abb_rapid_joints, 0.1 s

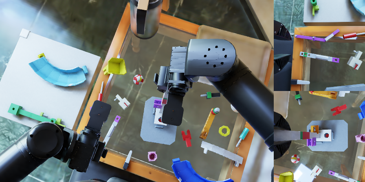R joints -51 -16 77 -68 56 -44 67, 372 -20 196, 0 0 -100, -16 99 0, 20. L joints 21 25 -23 -114 85 61 77, 133 149 144, 0 7 -100, -4 -100 -7, 29. Camera 172 16 1086, 18 6 -98, 31 -95 0
T_ROB_R: MoveAbsJ [-51.4,-15.7,77.1,-68.0,56.2,-44.3,67.4], vmax, fine, tool0;
T_ROB_R: g_MoveTo 20.0;
T_ROB_L: MoveAbsJ [20.7,24.7,-23.2,-114.5,84.6,60.8,76.9], vmax, fine, tool0;
T_ROB_L: g_MoveTo 29.3;

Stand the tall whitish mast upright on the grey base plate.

T_ROB_R: MoveAbsJ [-50.5,-17.0,77.0,-70.8,57.1,-43.0,67.6], vmax, fine, tool0;
T_ROB_R: g_MoveTo 0.0;
